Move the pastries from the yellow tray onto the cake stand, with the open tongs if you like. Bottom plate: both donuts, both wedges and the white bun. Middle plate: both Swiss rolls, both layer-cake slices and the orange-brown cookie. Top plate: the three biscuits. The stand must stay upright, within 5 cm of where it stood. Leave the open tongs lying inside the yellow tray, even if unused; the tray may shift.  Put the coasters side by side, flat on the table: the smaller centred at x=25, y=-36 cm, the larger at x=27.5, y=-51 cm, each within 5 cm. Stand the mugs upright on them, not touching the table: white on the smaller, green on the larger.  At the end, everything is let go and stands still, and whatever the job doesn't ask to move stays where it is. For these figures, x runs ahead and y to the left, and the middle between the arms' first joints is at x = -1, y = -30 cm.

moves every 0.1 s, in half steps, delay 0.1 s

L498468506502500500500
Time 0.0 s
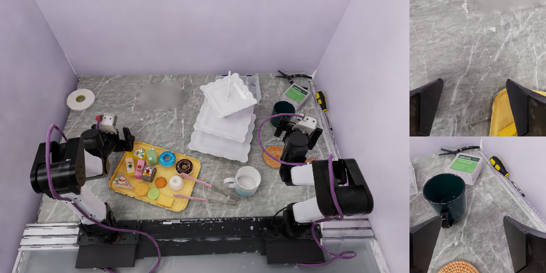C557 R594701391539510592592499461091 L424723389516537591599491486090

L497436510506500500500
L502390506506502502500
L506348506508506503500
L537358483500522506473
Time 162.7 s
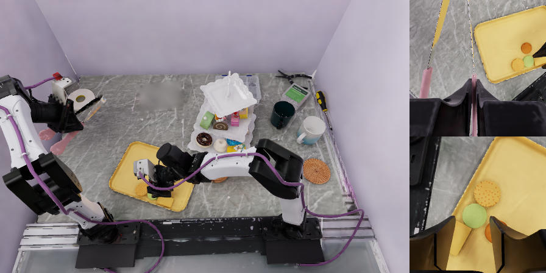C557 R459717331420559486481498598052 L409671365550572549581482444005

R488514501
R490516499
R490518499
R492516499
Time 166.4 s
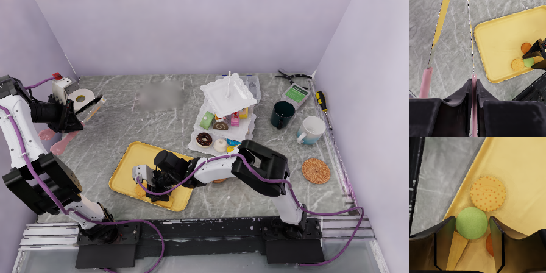C557 R457729331422561487483500599052 L409671365550572549581482444005

R504504500
R504504500
R504504500
R504504500
R504504500
R504504500
R504502500
R504504500
R504502500
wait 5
R502502500500500498460
R502502500500500498460
R502500500500500498460
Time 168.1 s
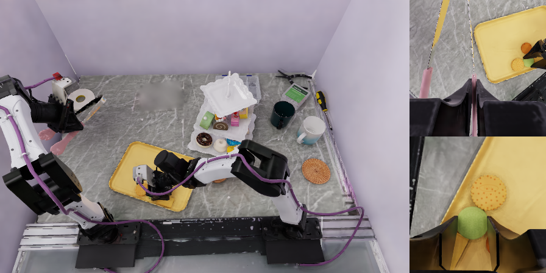C557 R457729331422561487483500599043 L409671365550572549581482444005

R502500500498500498460
R502500500498500498460
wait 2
R494450504500500504490
R483402509503500508490
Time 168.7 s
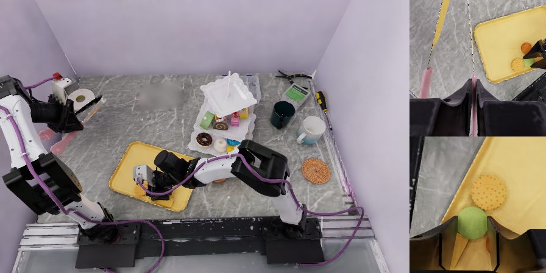C557 R457729331422562487483499599043 L409671365550572549581482444005

R513364515502502506490
R538328523503504510490
R578322528503506510490
R610340534504508506490
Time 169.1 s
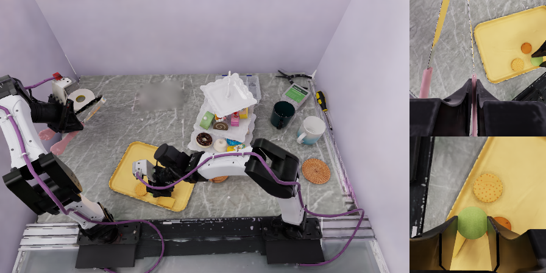C557 R461716332423563488484500599043 L409671365550572549581482444005

R632374529500508500490
R645404520496508494490
R639400522496506498490
R631384525498506502490
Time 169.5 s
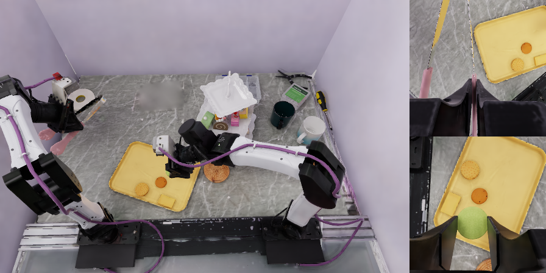C557 R479694341421561497493496600044 L409671365550572549581482444005

R631382525500504504490
R631384523500504504490
R631386521500504506490
R631390519497504508490
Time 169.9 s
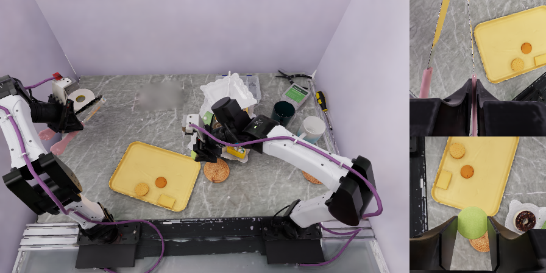C557 R500678349421562505502496600044 L409671365550572549581482444005

R627400525495504510490
R622408533493504512490
R613414546495506512490
R604418556495508512490
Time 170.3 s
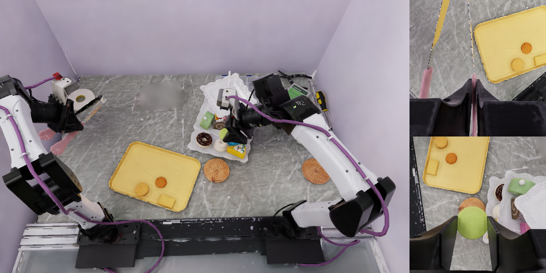C557 R522663359421560514515495599044 L409671365550572549581482444005

R591428573495512512490
R584434584495516512490
R571442601497514514490
R560446613499514516490
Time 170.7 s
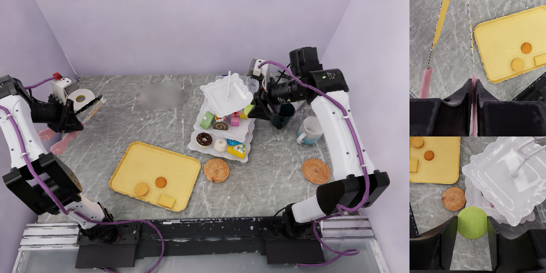C557 R540653375423558526529496596043 L409671365550572549581482444005

R535458627503506520490
R514468635506498525490
R472486608506482525490
R440498578504470524490
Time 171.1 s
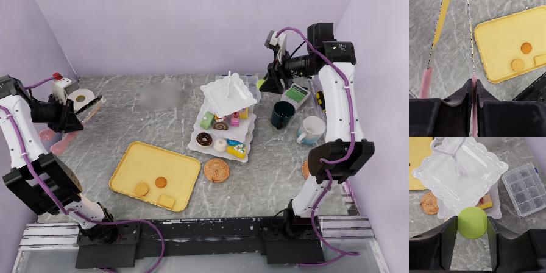C557 R549649398423555533537497593043 L409671365550572549581482444005

R425510535501466518490
R417508508501464516490
R434498491501472514490
R457486487503480512490
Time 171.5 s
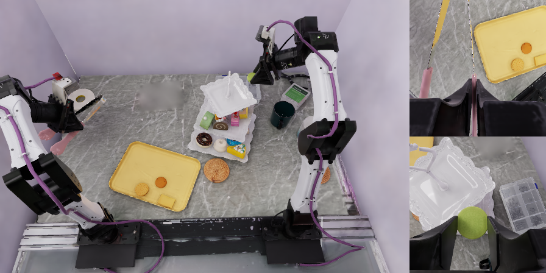C557 R542655407417552523527500596044 L409671365550572549581482444005

R475478488503488512490
R479476488505492510490
R481478491503492512490
R480480493503492510490
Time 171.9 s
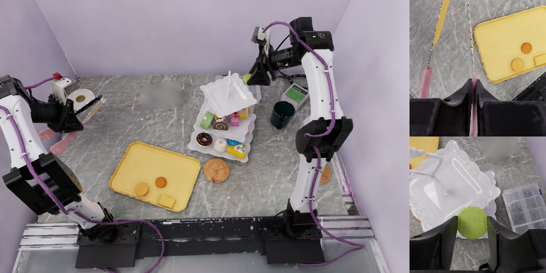C557 R540655407416551520523500597043 L409671365550572549581482444005

R471492492503494510490
R464508493504496506490
R454528499
R451530507
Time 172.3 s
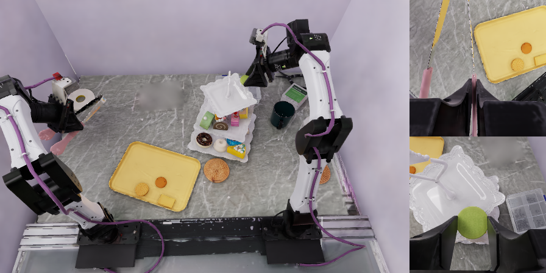C557 R537657405414549516520503598043 L409671365550572549581482444005

R459520515510502503490
R470516522512504501490
R486508521510506501490
R499504518506508498490
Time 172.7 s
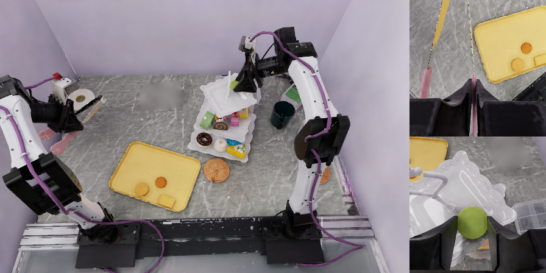C557 R529662406412546514517502599044 L409671365550572549581482444005

R505502512504508496490
R507502509502508494490
R508502507502508494490
R508502507500508494490
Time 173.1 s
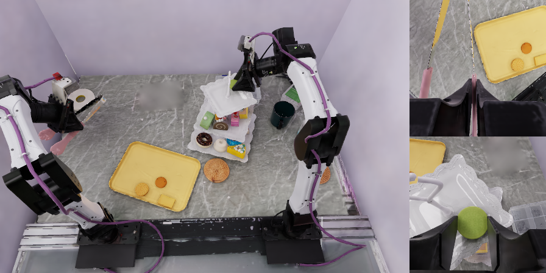C557 R529662407412545515517501599044 L409671365550572549581482444005

R508502505500508494514
R508502505500506494514
R508502505502504496513
R504498500
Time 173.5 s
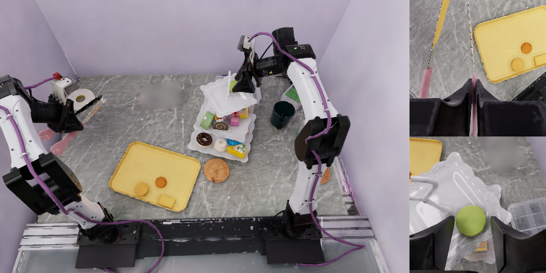C557 R529663407413547517520501598055 L409671365550572549581482444005

hold
hold
hold
hold
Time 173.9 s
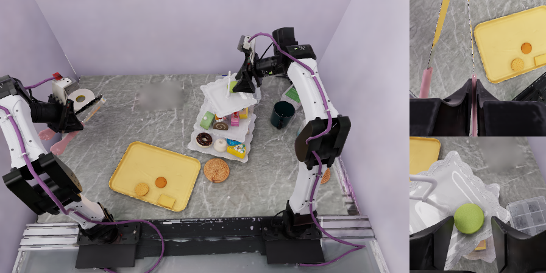C557 R529663408414547518520499598056 L409671365550572549581482444005

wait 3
R500494504
R499490508498500500500
R510470507498502506500
R520452507499502510500
R561442492497514514500
R594434475497524516500
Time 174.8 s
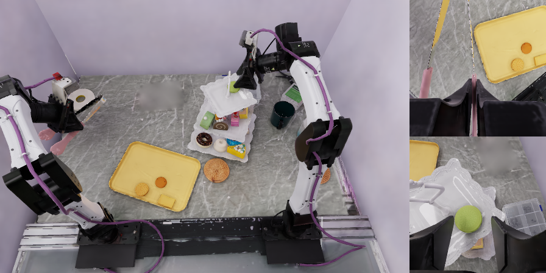C557 R531657408413545521521496598056 L409671365550572549581482444005

R593448428486542499512
R571448383481552481512
R510466362478556468516
R471490368475562460508
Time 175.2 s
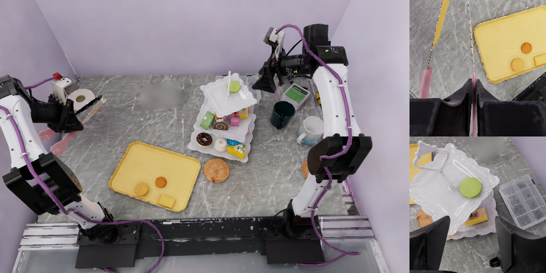C557 R545649398420548537542499591069 L409671365550572549581482444005

R440534381467566464506
R431562403464572467500
R423580420466580473500
R417576432473584480500
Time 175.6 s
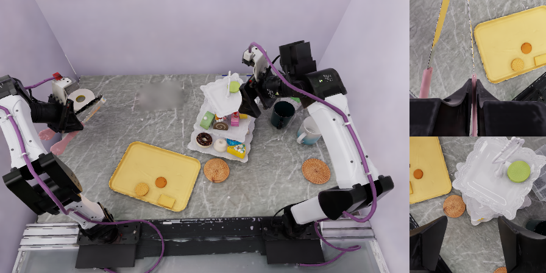C557 R533649373438565544558501581075 L409671365550572549581482444005

R408576441485586485500
R401578449493588489500
R399584453498588494500
R397590457502588496500
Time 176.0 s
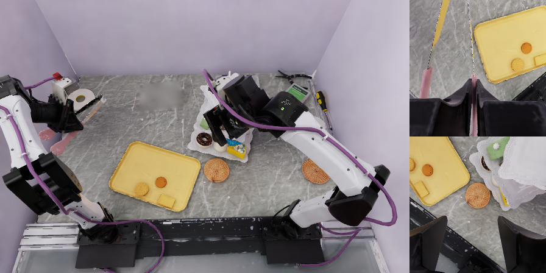C557 R516661355458577548577502563075 L409671365550572549581482444005

R393594460506586502500
R390590462510582507500
R396600463509578509500
R398606463511574509500
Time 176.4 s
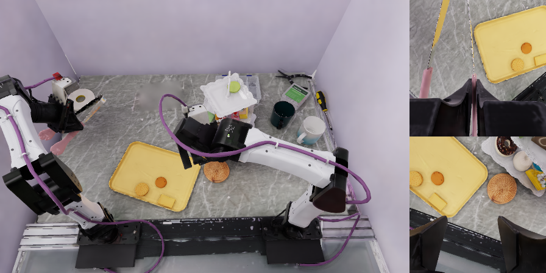C557 R498677343477580556593502537075 L409671365550572549581482444005

R402610465511568509500
R404614463512564507500
R410618466512558507500
R418618466514554505500
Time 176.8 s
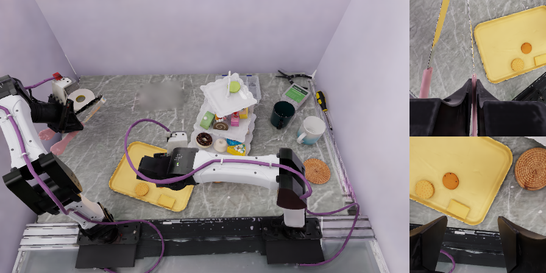C557 R480698333493580559600505506075 L409671365550572549581482444005

R438608475514544503500
R455594483514534503500
R484570499514522499500
R501552508514514497500
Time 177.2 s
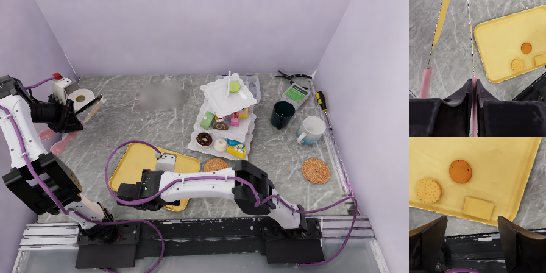C557 R471714328501581559599506490075 L409671365550572549581482444005

R503530514514508497500
R505524514514504495500
R509520513515502491500
R509518513515500491500
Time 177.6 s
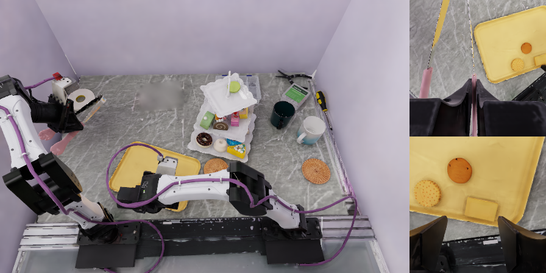C557 R470717327501581559598510485075 L409671365550572549581482444005

R511518513515500489500
R513518513515498489500
R511516511513498489500
R512514507509498491500
